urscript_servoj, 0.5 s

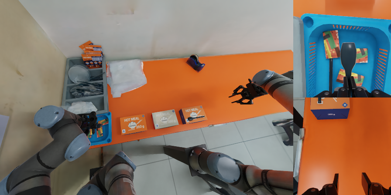R joints -126 -100 -108 -74 106 -128, 340 -626 144, 0 34 -94, 100 0 0, 41. L joints -55 -69 -141 -59 90 122, 311 357 110, -1 0 -100, -100 -5 1, 7. Camera 190 88 777, 37 -15 -92, -18 -98 9
servoj([-2.2022, -1.7453, -1.8848, -1.2897, 1.8468, -2.2348]) # right
rq_move(137) # right
servoj([-0.9673, -1.2121, -2.4674, -1.0382, 1.5721, 2.1218]) # left
rq_move(235) # left

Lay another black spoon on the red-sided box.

servoj([-0.9685, -1.2067, -2.4592, -1.0485, 1.5721, 2.1223]) # left
rq_move(254) # left
